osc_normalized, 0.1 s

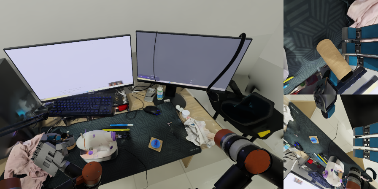R 242 -128 149, 79 13 -60, 28 -95 15, 73, tips -99 -54 143, -121 -142 145, -93 -159 142, -67 -177 139. L 511 416 98, 73 -5 -68, -2 100 -10, 24, tips -99 66 136, -98 113 134, -62 112 121, -34 124 113. Base. Camera 128 1 743, 75 1 -66, 0 -100 -1

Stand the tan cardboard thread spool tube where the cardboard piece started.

[0.000, 0.000, 0.000, 0.000, 0.000, 0.000, -0.05, 0.000, 0.000, 0.000, 0.000, 0.000, 0.000, 0.000, 0.000, 0.000, 0.000, 0.000, 0.000, -0.027, -0.006, 0.009, 0.019, -0.013, -0.020, 0.69, 0.000, 0.000, 0.000, 0.000, 0.000, 0.000, 0.000, 0.000, 0.000, 0.000, 0.000, 0.000, 0.000, 0.000, 0.000]
